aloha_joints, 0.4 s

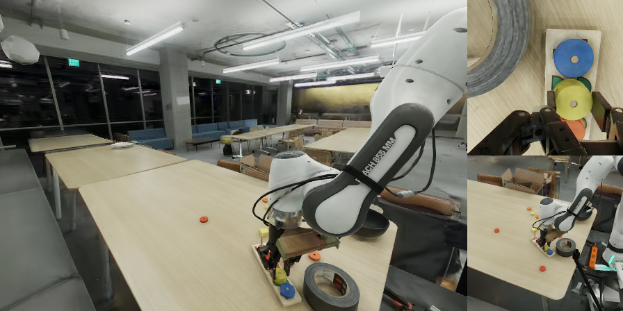R joints 6 1 15 -148 -3 150 53, 413 168 37, 0 0 -100, 48 88 0, 36. Camera 201 562 488, 68 -69 -25, -71 -70 -1
[0.112, 0.017, 0.269, -2.590, -0.049, 2.627, 0.925, 0.43]

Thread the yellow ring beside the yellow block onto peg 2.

[0.112, 0.018, 0.269, -2.590, -0.049, 2.628, 0.925, 0.61]
